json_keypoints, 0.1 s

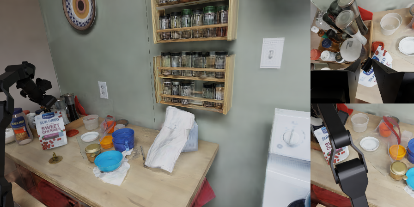R 398 389 212, 49 31 -81, 12 -95 -29, 21. Camera -78 -603 517, 78 52 -34, 53 -84 -7
{"arm": {"points": [339.1, 351.7, 310.0, 395.8, 408.2, 218.3, 400.8, 369.6, 206.6]}}

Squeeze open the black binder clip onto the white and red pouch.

{"arm": {"points": [339.6, 352.5, 304.8, 396.7, 406.8, 212.6, 401.1, 372.6, 202.1]}}
